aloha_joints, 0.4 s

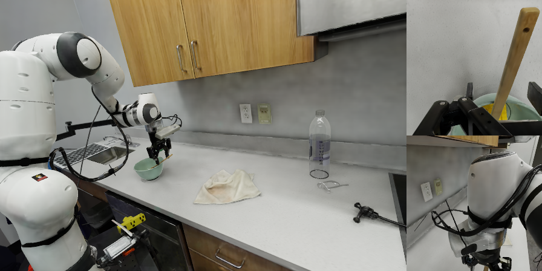R joints 27 18 14 -121 -6 138 -65, 433 382 120, -1 0 -100, -94 -35 1, 68. Camera 137 -555 541, 49 81 -32, 81 -56 -17
[0.476, 0.307, 0.247, -2.105, -0.098, 2.413, -1.135, 0.78]

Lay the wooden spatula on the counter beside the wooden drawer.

[0.482, 0.291, 0.241, -2.123, -0.103, 2.415, -1.103, 0.10]
